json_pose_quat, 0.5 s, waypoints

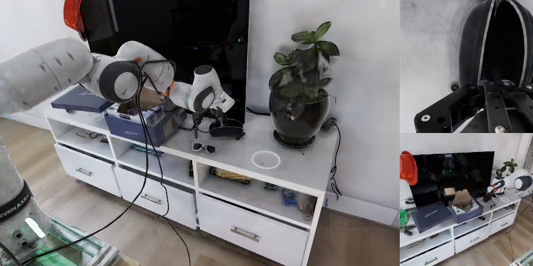R 828 -184 61, 38 -7 -92, 84 43 32, 2. Camera -140 -647 722, 71 45 -54, 49 -87 -7
{"arm": {"position": [0.828, -0.184, 0.061], "rotation": [0.183, 0.526, 0.827, 0.076], "gripper": 0.002}}

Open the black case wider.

{"arm": {"position": [0.831, -0.181, 0.060], "rotation": [0.185, 0.527, 0.826, 0.078], "gripper": 0.055}}
